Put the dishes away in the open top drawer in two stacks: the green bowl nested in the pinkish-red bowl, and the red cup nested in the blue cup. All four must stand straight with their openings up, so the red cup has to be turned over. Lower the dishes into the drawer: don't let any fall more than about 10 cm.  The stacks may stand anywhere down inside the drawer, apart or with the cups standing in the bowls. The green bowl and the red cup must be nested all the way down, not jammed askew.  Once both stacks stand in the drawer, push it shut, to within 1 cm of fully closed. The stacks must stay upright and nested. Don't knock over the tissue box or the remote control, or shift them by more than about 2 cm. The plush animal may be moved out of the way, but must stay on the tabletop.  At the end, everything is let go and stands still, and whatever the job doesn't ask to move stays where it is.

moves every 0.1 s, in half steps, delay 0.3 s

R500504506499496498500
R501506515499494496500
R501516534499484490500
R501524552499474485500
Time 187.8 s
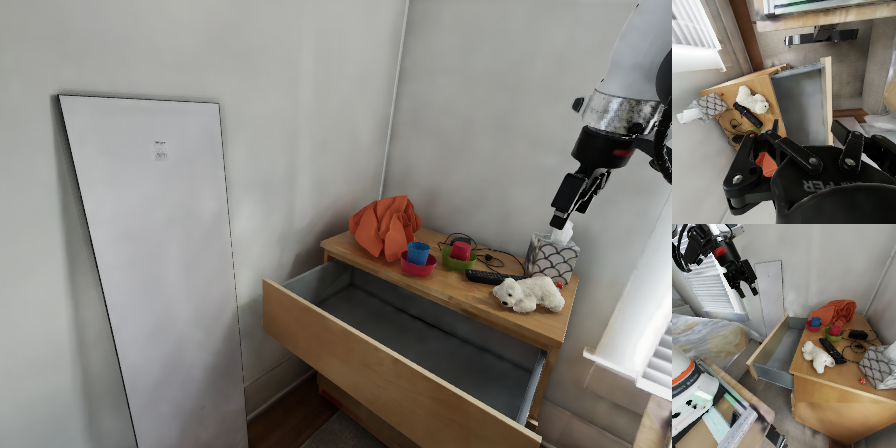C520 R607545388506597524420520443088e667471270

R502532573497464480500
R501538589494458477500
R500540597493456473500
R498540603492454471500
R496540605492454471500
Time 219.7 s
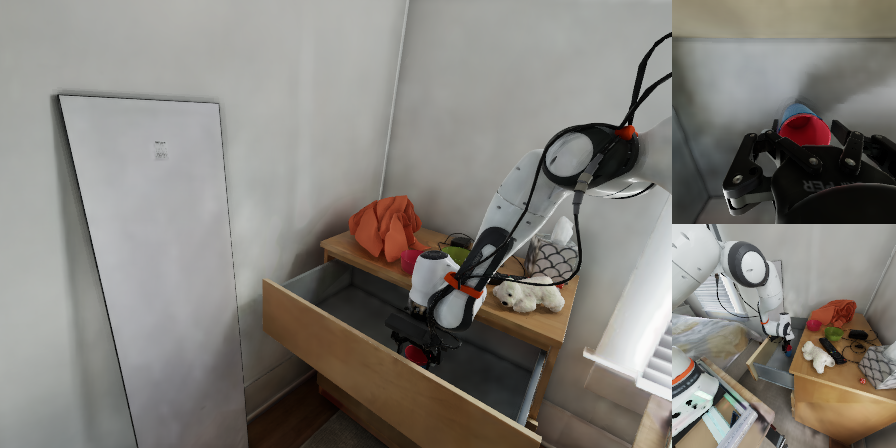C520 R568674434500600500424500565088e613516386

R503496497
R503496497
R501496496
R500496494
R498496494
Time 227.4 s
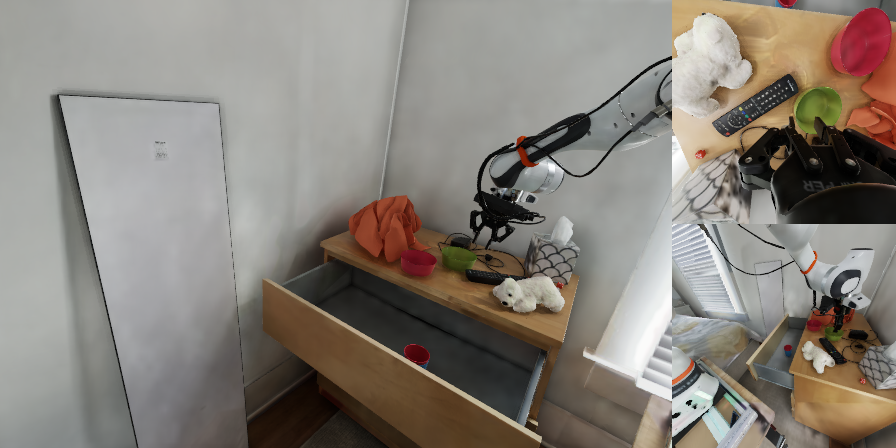C520 R626602493485598512426481564040e649489377

R501498496
R501498496
R501498496
R501498496
R501498496
R501498496
R501498496
R501498496
R501498496
R501498496
R501498497
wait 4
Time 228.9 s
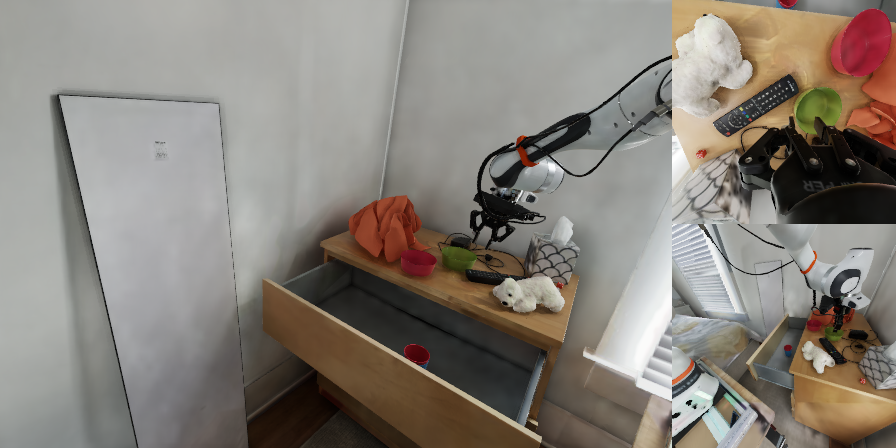C520 R626601493486598512426482564040e649488377

hold
R499512503
R499524504
R499546509
R497560516
R493568522
R490566527
R490558531507500502500
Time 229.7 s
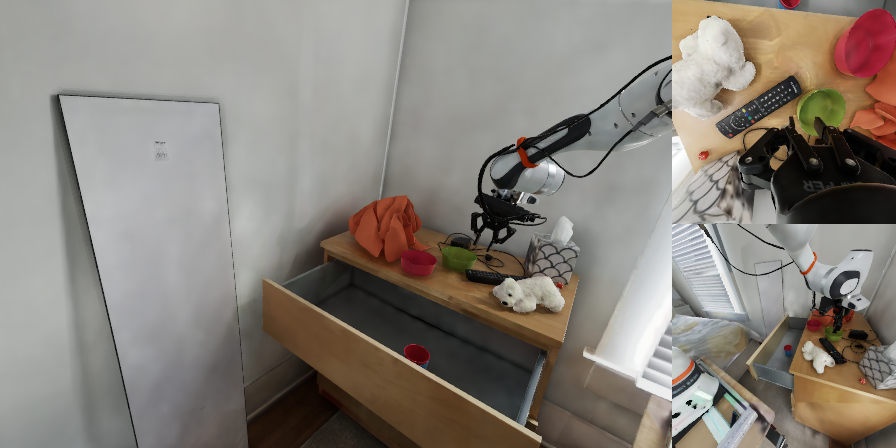C520 R627604491486598510426483565040e649489377

R493548534507500502500
R493540534506500500500
R495534534
R493530534
R493530534
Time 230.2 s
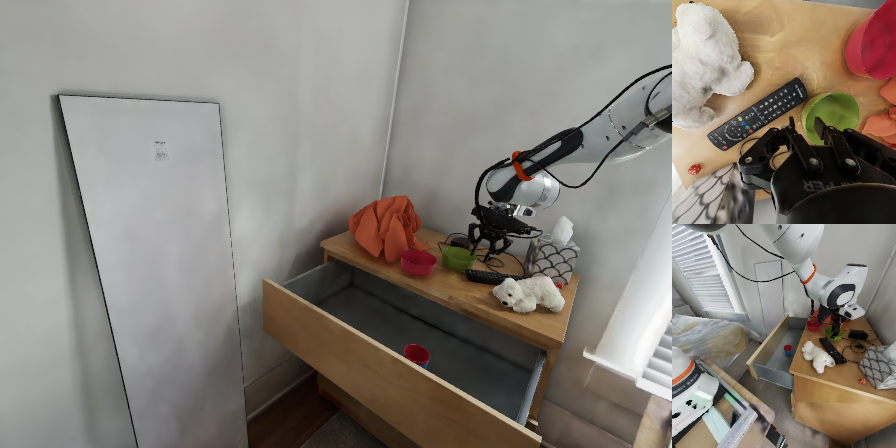C520 R626612491486598510426483565040e649492380

R493532534
R494528532
R494524532
R496520531
R495518529
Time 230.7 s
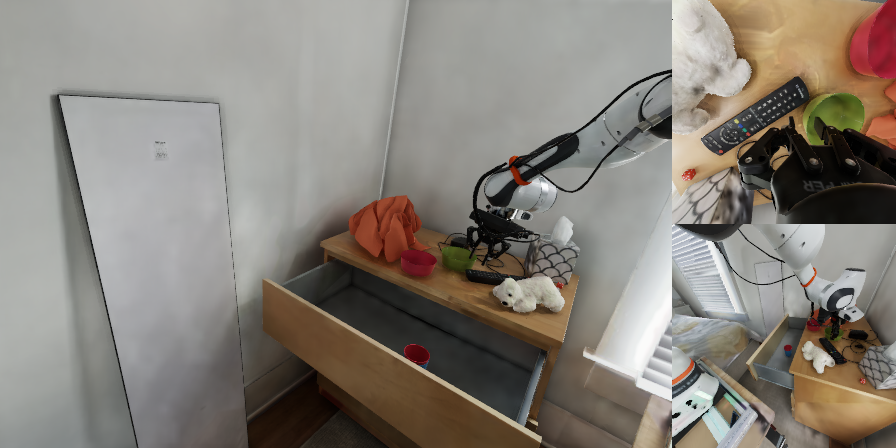C520 R626616492486598510426483565040e649494381

R495516529
R495516529
R496516525
R498514518502498499460
R501508510502500499460
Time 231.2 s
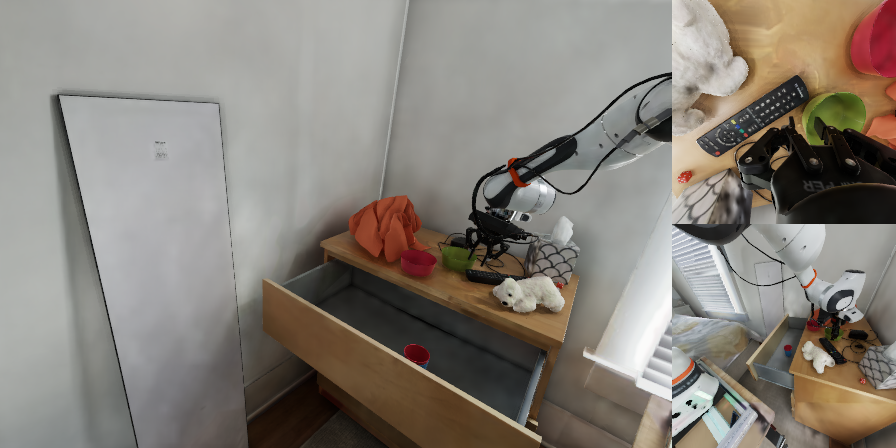C520 R625617493486598511426482565040e649496382

R502502506502500499463
R503496501500500500474
R501494497500500500484
R501494496500500500495
R500496494
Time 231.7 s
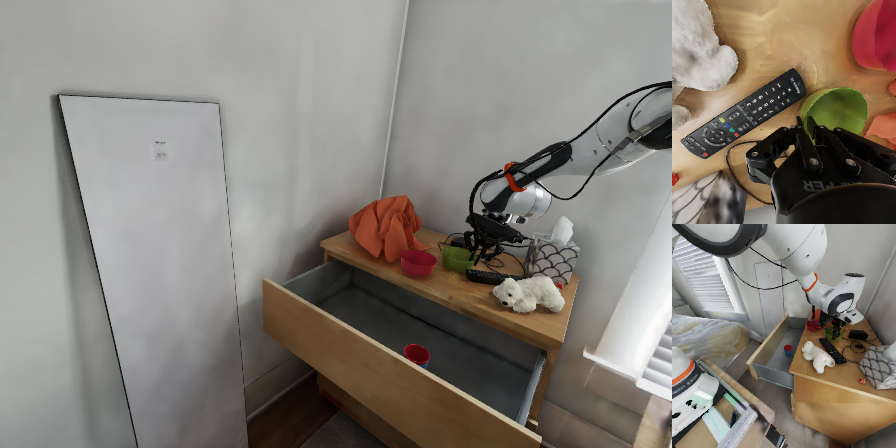C520 R625619496486598512426481564011e648499384

R500496494
R500496494
R500496494
R500496494
R500496494
R500496494
R500496494
R500496494
R500498494
R501498496
hold
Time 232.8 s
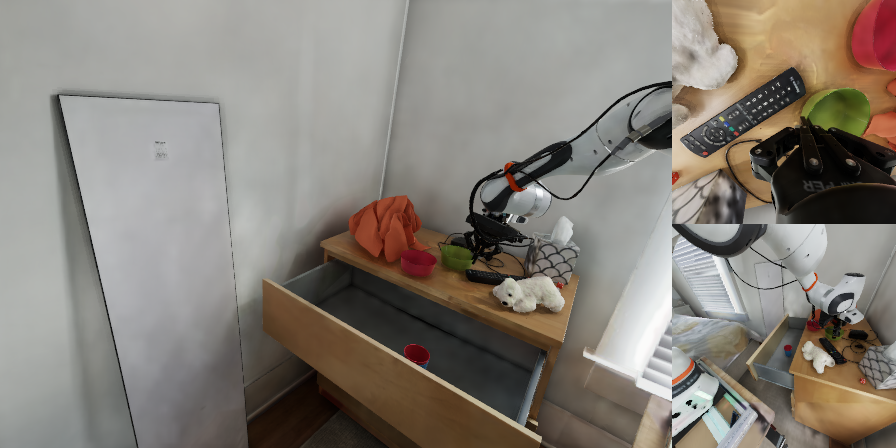C520 R625619496486598513426481564003e648499384

hold
hold
R501490502
R499480503
R498450501
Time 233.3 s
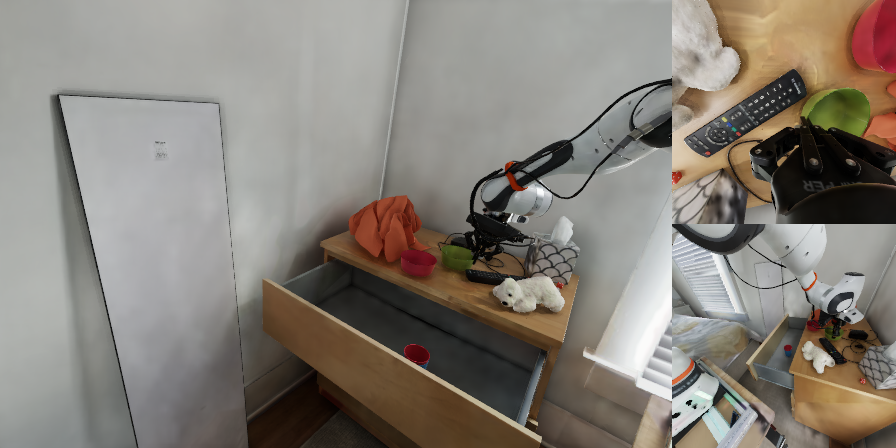C520 R625618495486598512426481564003e648498383

R497426499
R488408491
R477400483
R451420468494502502498
R429442459492502503498
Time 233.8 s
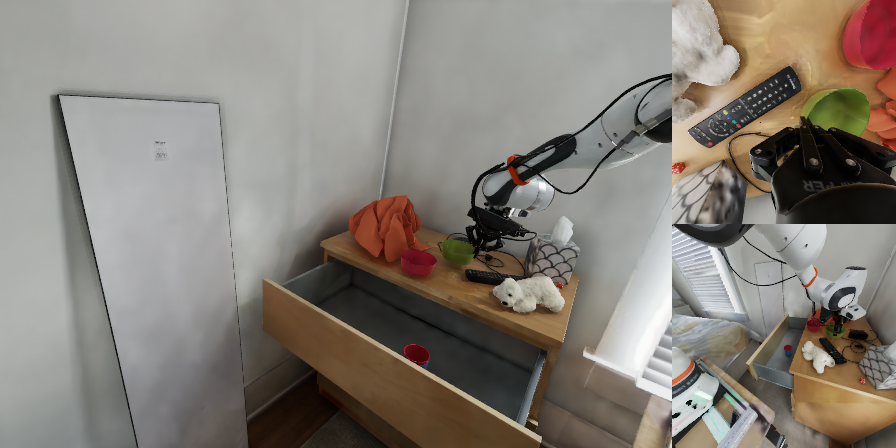C520 R625612497486598515425480563003e648495382

R438470462492502503498
R429490461492502503498
R428500464494504502498
R426504464494504502498
R443502476
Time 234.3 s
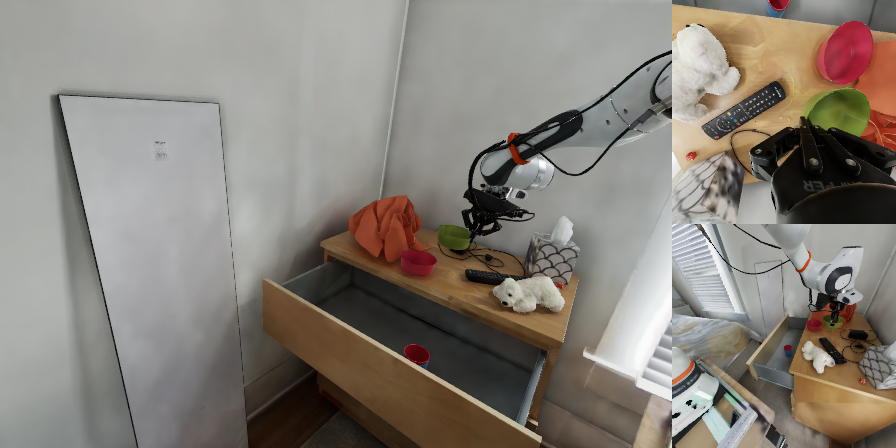C520 R617599494486598515425480563003e645487377

R451500481
R459498487
R463498490
R465498491
R468498494
